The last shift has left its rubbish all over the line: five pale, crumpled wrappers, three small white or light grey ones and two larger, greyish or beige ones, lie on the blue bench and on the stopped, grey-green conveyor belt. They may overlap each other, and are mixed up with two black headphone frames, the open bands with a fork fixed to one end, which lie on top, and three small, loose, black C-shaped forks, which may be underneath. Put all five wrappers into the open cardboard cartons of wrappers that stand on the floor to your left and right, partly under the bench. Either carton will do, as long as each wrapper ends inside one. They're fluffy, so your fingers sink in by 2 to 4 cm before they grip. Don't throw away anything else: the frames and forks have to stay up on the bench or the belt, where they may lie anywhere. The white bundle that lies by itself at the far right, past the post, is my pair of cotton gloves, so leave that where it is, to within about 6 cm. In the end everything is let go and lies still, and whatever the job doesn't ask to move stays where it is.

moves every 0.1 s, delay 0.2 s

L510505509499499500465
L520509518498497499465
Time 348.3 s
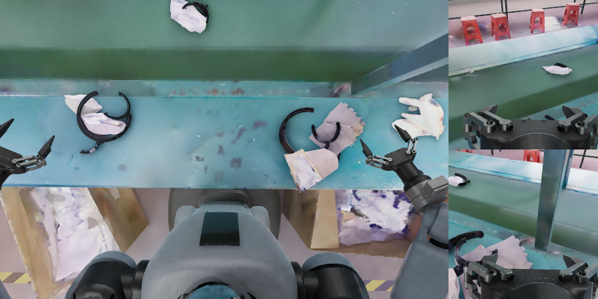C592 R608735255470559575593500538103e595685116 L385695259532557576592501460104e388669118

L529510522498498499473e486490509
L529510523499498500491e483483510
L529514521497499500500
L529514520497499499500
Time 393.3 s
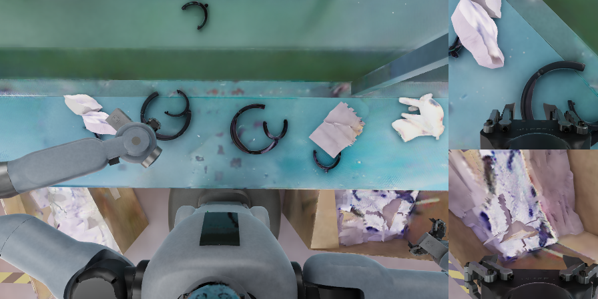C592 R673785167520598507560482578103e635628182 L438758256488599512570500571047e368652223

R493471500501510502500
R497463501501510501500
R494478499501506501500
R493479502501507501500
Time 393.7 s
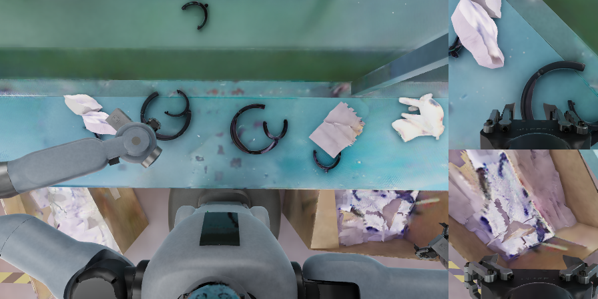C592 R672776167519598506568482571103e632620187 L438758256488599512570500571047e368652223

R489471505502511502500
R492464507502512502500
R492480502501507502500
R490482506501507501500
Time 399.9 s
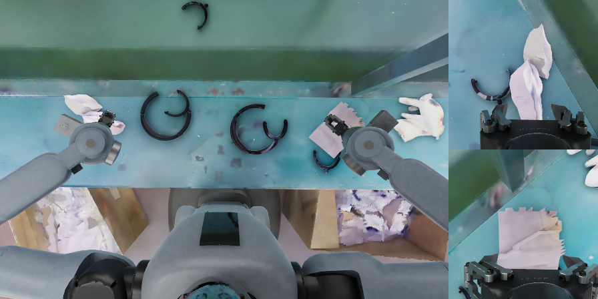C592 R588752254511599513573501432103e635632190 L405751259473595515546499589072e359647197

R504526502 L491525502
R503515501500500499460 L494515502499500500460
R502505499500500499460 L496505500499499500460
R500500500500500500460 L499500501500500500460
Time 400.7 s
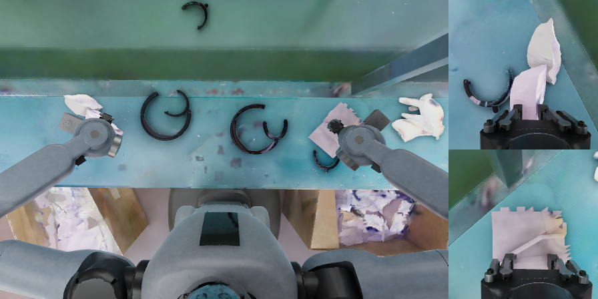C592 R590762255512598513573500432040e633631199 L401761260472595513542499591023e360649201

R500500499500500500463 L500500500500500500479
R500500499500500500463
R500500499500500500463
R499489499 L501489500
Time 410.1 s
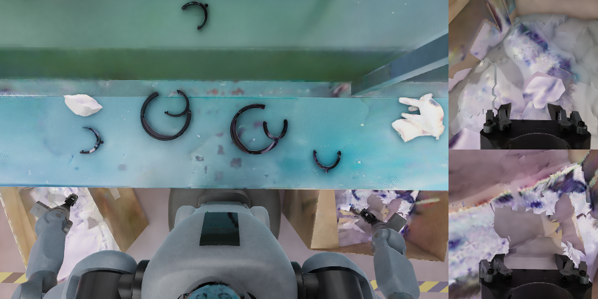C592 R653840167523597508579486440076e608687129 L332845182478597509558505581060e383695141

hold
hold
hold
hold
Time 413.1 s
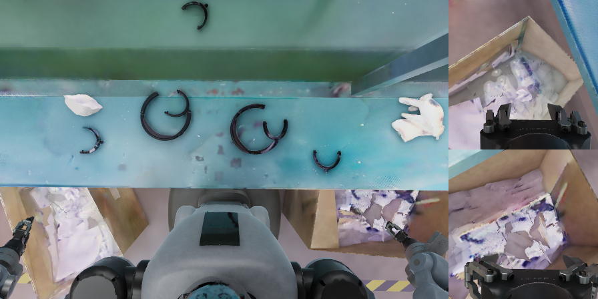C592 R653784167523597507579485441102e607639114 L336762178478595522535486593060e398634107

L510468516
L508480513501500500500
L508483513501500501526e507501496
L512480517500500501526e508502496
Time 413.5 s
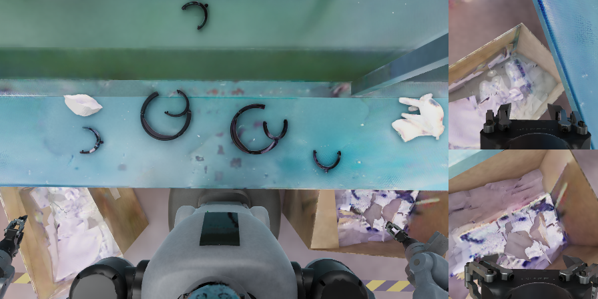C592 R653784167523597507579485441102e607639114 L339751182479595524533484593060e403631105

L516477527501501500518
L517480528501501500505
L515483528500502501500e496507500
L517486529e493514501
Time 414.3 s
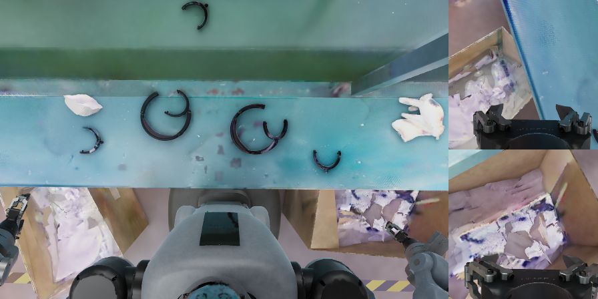C592 R653784167523597507579485441102e607639114 L350738201477595524535485593086e401634106

L519496534500503500500
L518497533499503501500
L518498532499503501500e472518520
L518499532499503501500e472521522
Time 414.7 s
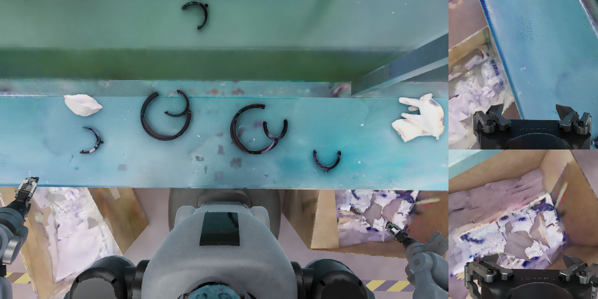C592 R653784167523597507579485441102e607639114 L358737213477595522538488592086e391640111

L518499532499503501500
L519500531498503500500
L518500530498503500500
L517500530499503501500
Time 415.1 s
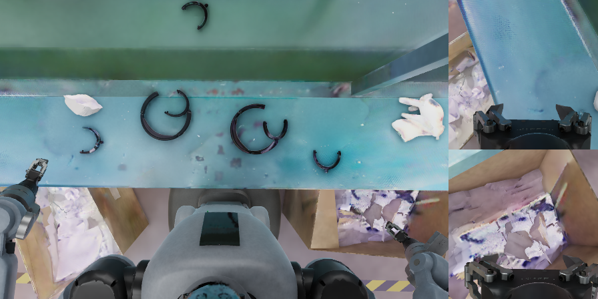C592 R653784167523597507579485441102e607639114 L366736228476595521542490590086e378646124

L517500529498503501500
L517500528498503500500
L515499529499503501500
L515500529498502501500
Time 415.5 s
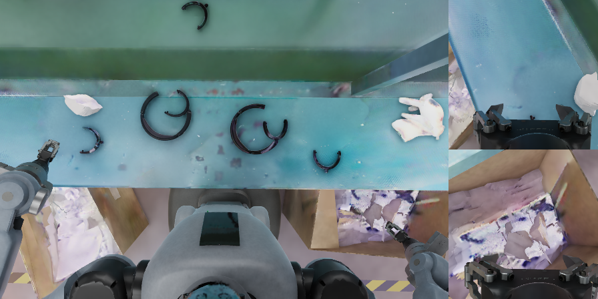C592 R653784167523597507579485441102e607639114 L372736239476595520546493589086e368647139

L517500529498502501500e481497547
L515500529498502501500
L514501528498503501500
L513500529498502501500
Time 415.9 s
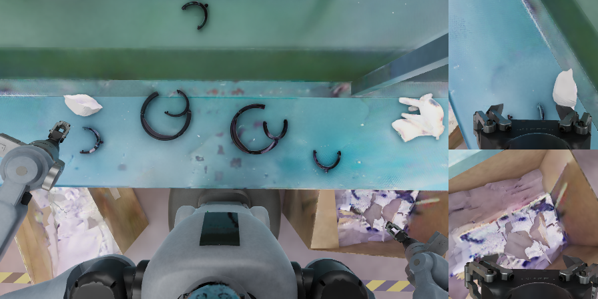C592 R653784167523597507579485441102e607639114 L381736253475595519549495587086e360647160

L514501530498502501500
L513503531
L506502517
L503507513499501500500
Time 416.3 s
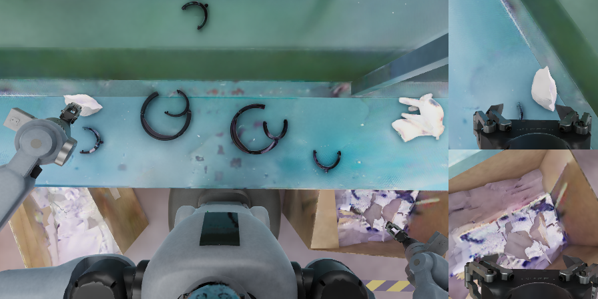C592 R653784167523597507579485441102e607639114 L387736264475595518552498585086e357647176

L505510515498501500500
L505511515498501501500
L501507508
L499508503
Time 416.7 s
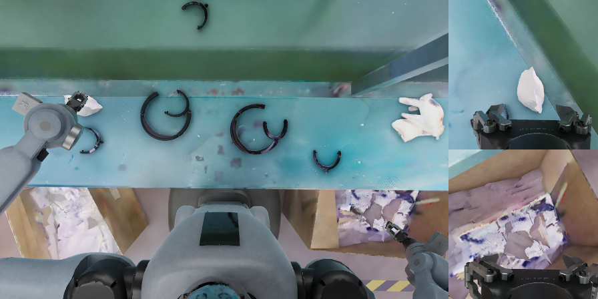C592 R653784167523597507579485441102e607639114 L389739271474595518554499584086e357647186

L498510502
L498511502
L498509502
L498507501
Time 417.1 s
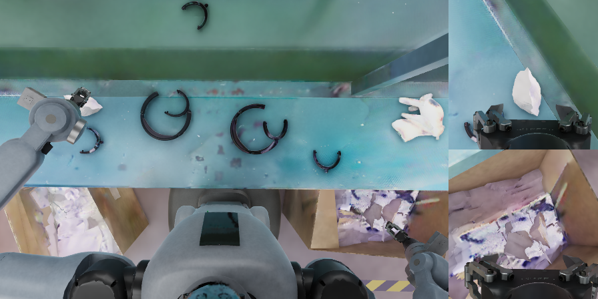C592 R653784167523597507579485441102e607639114 L389742273474595517554499584086e358647191

L499506500
L499506500
L499506501
L499506501
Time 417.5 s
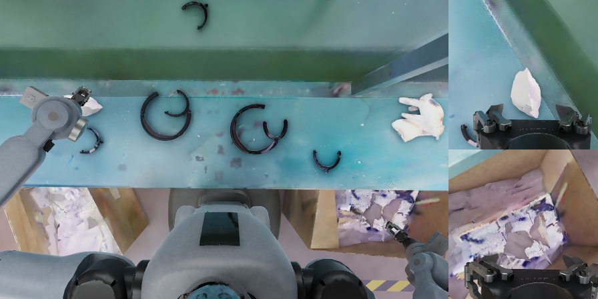C592 R653784167523597507579485441102e607639114 L389745274474595517554500584086e358648192

L499504500
L499502499
hold
hold
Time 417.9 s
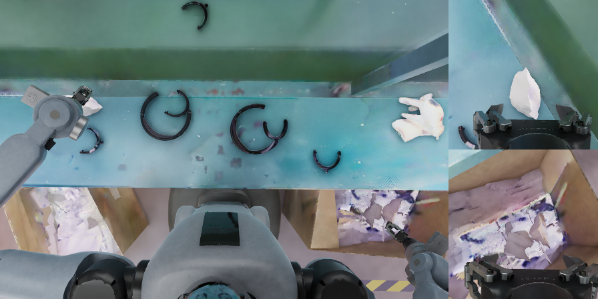C592 R653784167523597507579485441102e607639114 L389746275474595517554500584086e358648193

hold
L496510500500496500500
L491519500500492499500
L490522499499493499500
L491519501500496500500
L494519502
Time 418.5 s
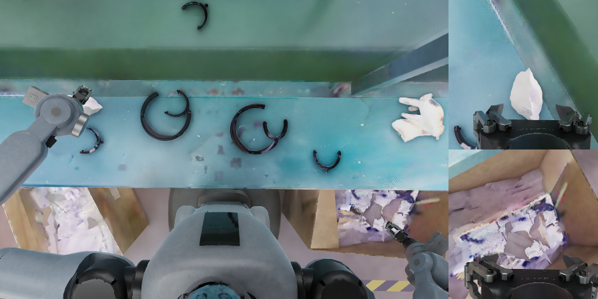C592 R653784167523597507579485441102e607639114 L386751275474595516548499588086e358648195

L493520501
L493519501
L493519502e502498512
L496511501499499501460e502497510
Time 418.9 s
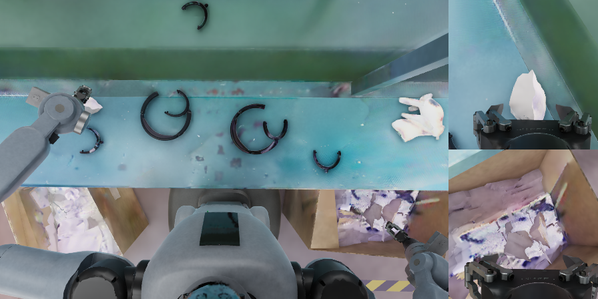C592 R653784167523597507579485441102e607639114 L384760276474595515546499589086e359649198

L497502501499499501460
L500499502500500500460
L500499500500500500460
L500500499500500500460
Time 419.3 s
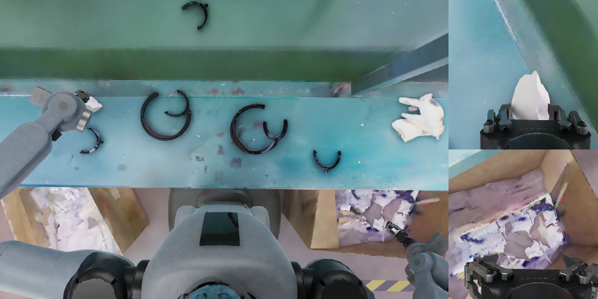C592 R653784167523597507579485441102e607639114 L382763277473595515546500589052e359649200

L500500499500500500464
L500500499500500500469
L501500499500500500470
L501500499500500500470
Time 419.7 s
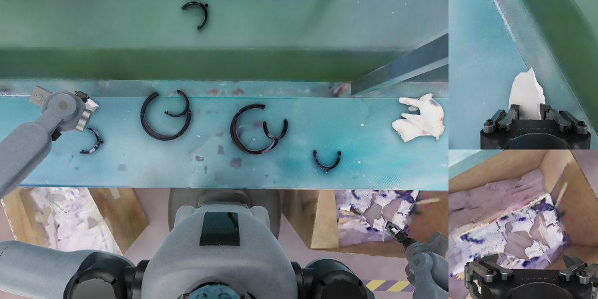C592 R653784167523597507579485441102e607639114 L382763277473595515546499589031e359649200

L502488498
L504476498
L507462502
L509455502
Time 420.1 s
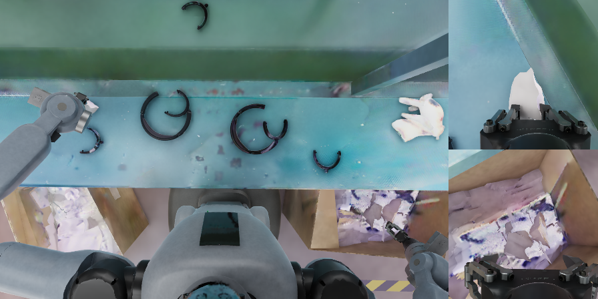C592 R653784167523597507579485441102e607639114 L382759275472595513545501589030e359648198

L509453501
L510452501
L506471502
L503490504
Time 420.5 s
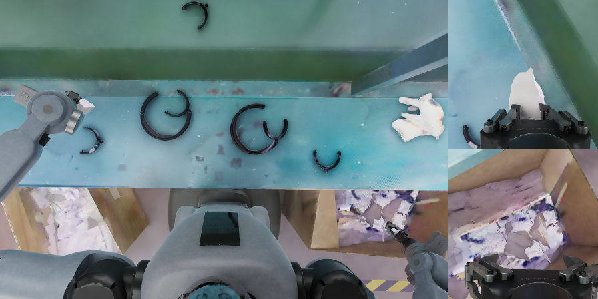C592 R653784167523597507579485441102e607639114 L385743274472595513545501589030e358647193

hold
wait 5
L494499488
L487499475
L483499469499500499490
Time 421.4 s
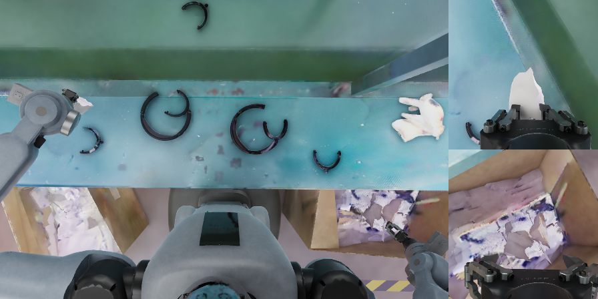C592 R653784167523597507579485441102e607639114 L385738274473595515546500589029e358647190

L485499469
L484499470500501500490
L485499471
L485499471
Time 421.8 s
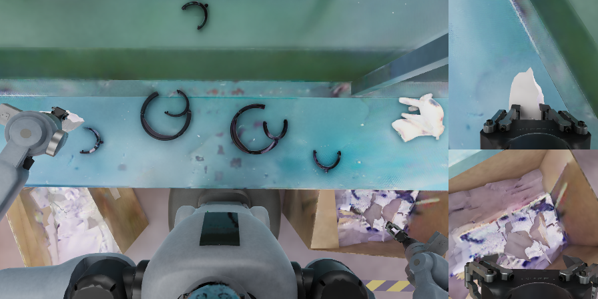C592 R653784167523597507579485441102e607639114 L377738260473595513547501589029e358648172

L485499471
L485499470500501500490
L484499470
L484500470
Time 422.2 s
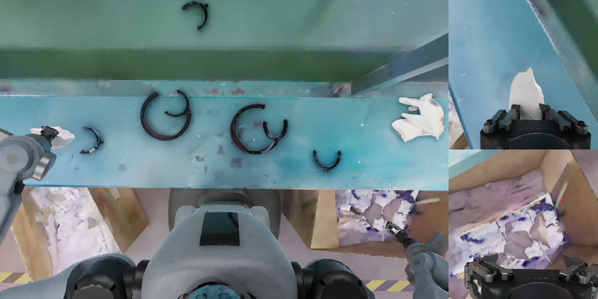C592 R653784167523597507579485441102e607639114 L371738249473595514547501588029e361649156

L483499470500501499490e517489465
L483499470e518486467
L482499469
L483500469
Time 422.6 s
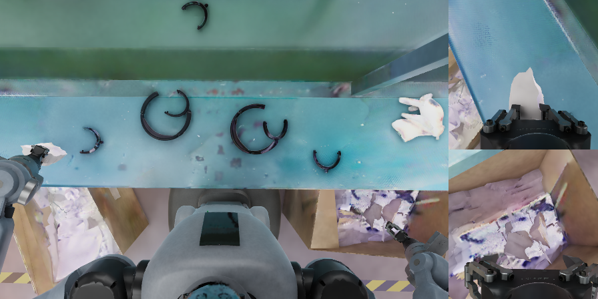C592 R653784167523597507579485441102e607639114 L364738237475596514549500587029e367647140

L483499470499500500490
L483499470
L481499470
L481499468500500501490
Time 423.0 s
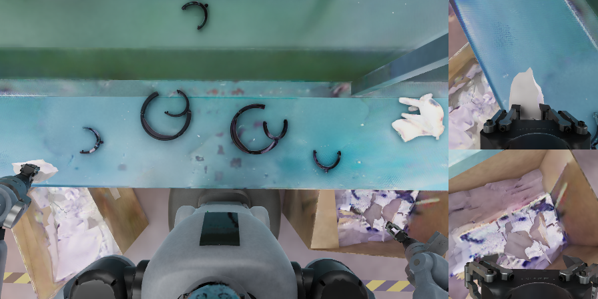C592 R653784167523597507579485441102e607639114 L357738224475596513549501587029e376644126

L481499469
L481500469499500500490
L481500468
L480501468
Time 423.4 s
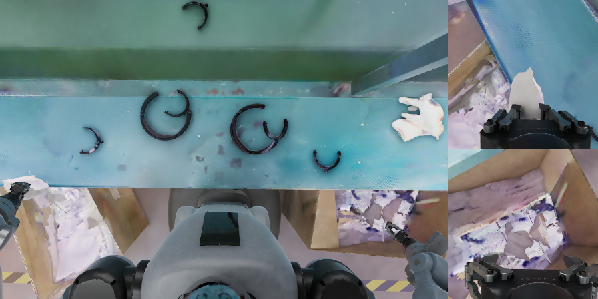C592 R653784167523597507579485441102e607639114 L350738212475596513550501586029e386642116

L480502468500500500490e517482489
L481506468e513478493
L480507465498500500490
L482511467
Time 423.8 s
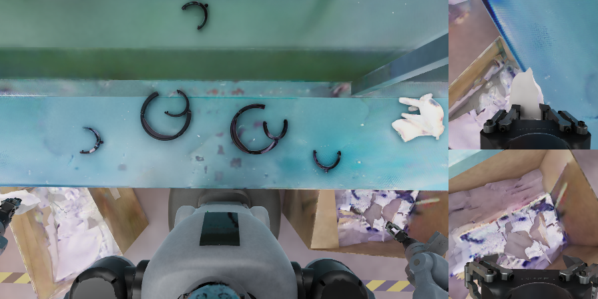C592 R653784167523597507579485441102e607639114 L342738200476596514552501586029e393638110

L482514469
L483518470498500500490
L484521472e497489504
L485524475e493491506
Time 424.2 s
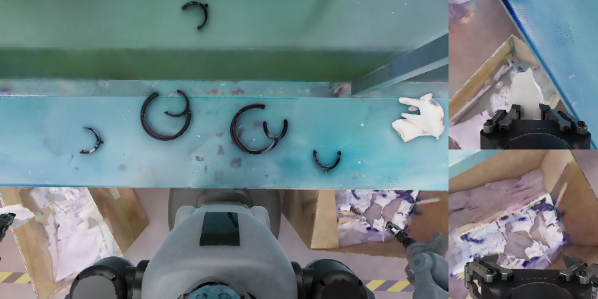C592 R653784167523597507579485441102e607639114 L335743188476596513552502585029e397634108

L486527476498500500490
L488530481
L490531486
L491533489500500499490e484505511
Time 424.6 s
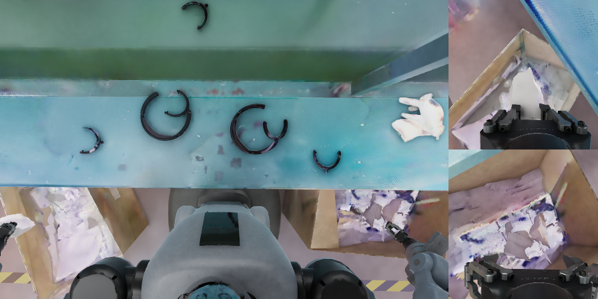C592 R653784167523597507579485441102e607639114 L329755179476596511553503584029e394633111

L492534491e481504513
L493534491498501500490
L495534493
L496534498
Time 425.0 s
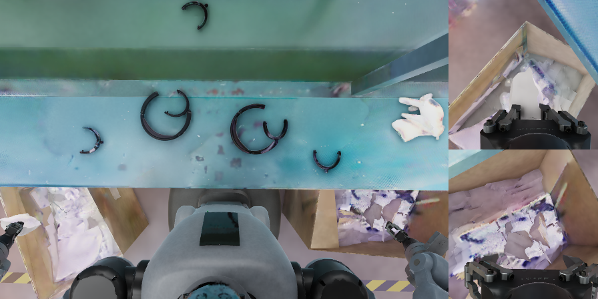C592 R653784167523597507579485441102e607639114 L326767176477597512554503584029e388636114

L496535499
L496535500499501500490e481515517
L496535500e480513519
L497535499
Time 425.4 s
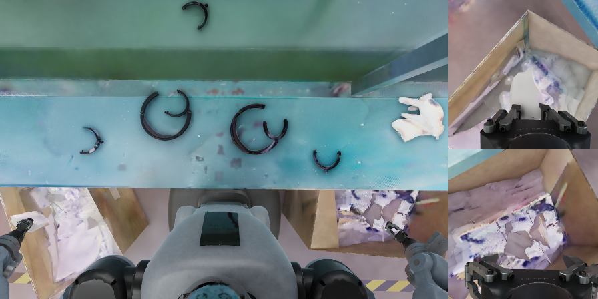C592 R653784167523597507579485441102e607639114 L326782176477597511555503584028e383644118

L497535498
L496534500
L496534501499501500490
L496535501
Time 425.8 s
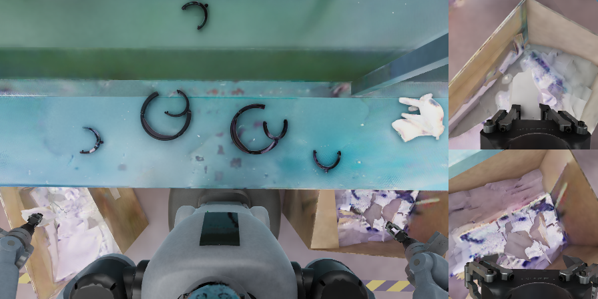C592 R653784167523597507579485441102e607639114 L325797177477597511555504583028e377652125

L495535501
L495535499
L495534500
L495534501499501500490
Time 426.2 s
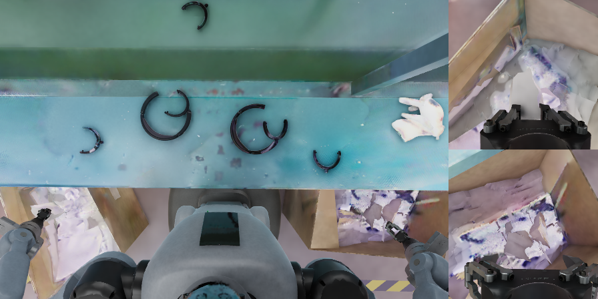C592 R653784167523597507579485441102e607639114 L325811177478597510556504582028e374663131

L495534501
L496520499
L497518498
L497521499
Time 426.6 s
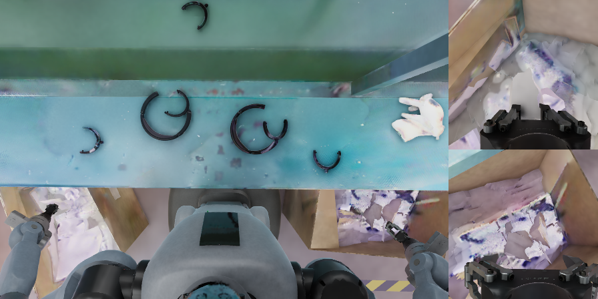C592 R653784167523597507579485441102e607639114 L324825179478597510557504582028e375675136

L499522499
L497512498
L497509499
L498511499
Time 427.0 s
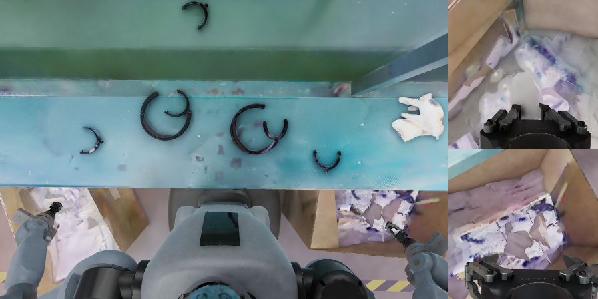C592 R653784167523597507579485441102e607639114 L324832179478597510557504582028e377683139

L500512499
L499509498
L498507498499501500490
L498506498
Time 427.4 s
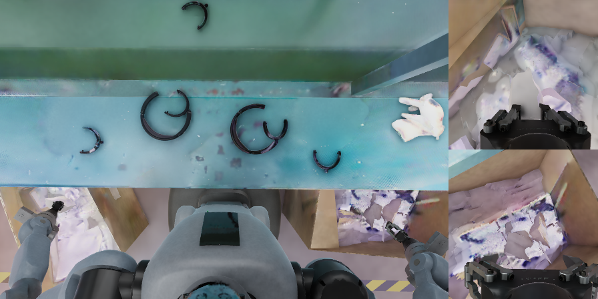C592 R653784167523597507579485441102e607639114 L324836179478597510557505582028e378687140

L499505499
L499505498
L500506498
L499505498
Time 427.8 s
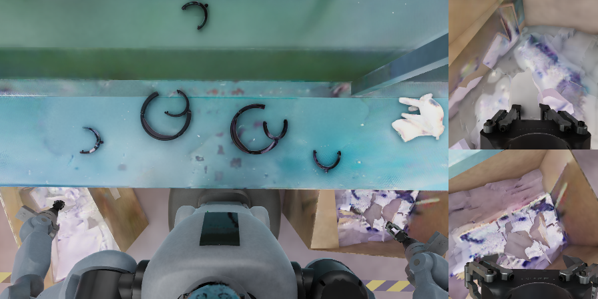C592 R653784167523597507579485441102e607639114 L323838179478597509558505581028e378689142

L500502499500500500540
L499500499500500500540
L499500499500500500535
L499500499500500500517
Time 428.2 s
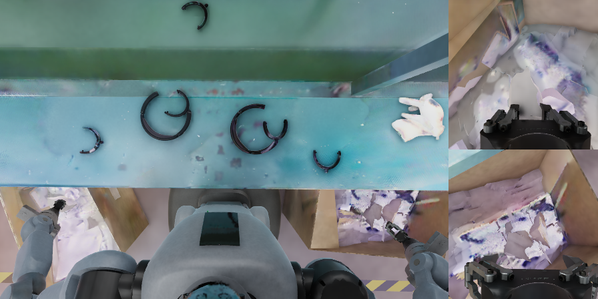C592 R653784167523597507579485441102e607639114 L323840179478597509558505581042e379690143

hold
hold
hold
hold
